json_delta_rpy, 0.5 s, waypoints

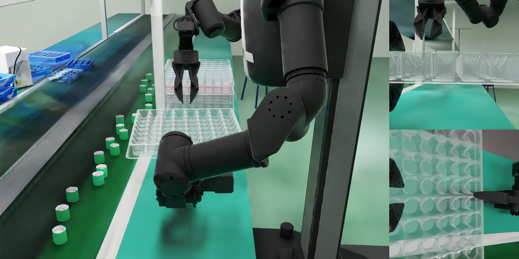R 263 -72 177, -5 60 -80, 100 10 1, 20. L 246 116 99, -2 -100 0, 0 0 -100, 35. Camera 160 1155 582, 6 -92 -38, -100 -6 0

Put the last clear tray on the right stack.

{"right": {"position": {"x": -9.3, "y": 90.1, "z": -49.9}, "rotation": {"roll": 0.9, "pitch": 0.3, "yaw": 0.5}}, "left": {"position": {"x": 0.1, "y": 0.0, "z": 0.1}, "rotation": {"roll": -0.1, "pitch": 0.0, "yaw": 0.1}, "grip": 0.00}}
